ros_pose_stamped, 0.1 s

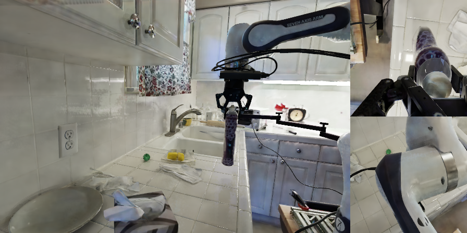R 374 -173 466, -1 2 -100, 100 -2 -1, 45. Camera 449 572 575, 20 -97 -16, -98 -21 3
pose: {position: {x: 0.3744, y: -0.1734, z: 0.4659}, orientation: {x: -0.715, y: -0.699, z: -0.003, w: 0.009}}
gripper: {position: 0.0455}

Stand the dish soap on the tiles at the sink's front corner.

pose: {position: {x: 0.3728, y: -0.2282, z: 0.4560}, orientation: {x: -0.724, y: -0.689, z: 0.003, w: 0.002}}
gripper: {position: 0.0062}
